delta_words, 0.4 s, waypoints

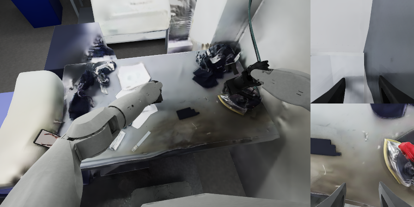R 368 641 434, -10 95 28, 93 -1 38, 44. L -14 869 488, -5 99 16, 97 1 23, 44. Base. Head -8 61. Camera 886, 0 88 48, 100 0 0

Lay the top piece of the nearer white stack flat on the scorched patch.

R right 0 tipaway 0 open 1 L down 4 near 3 tipaway 0 close 44 B500500500
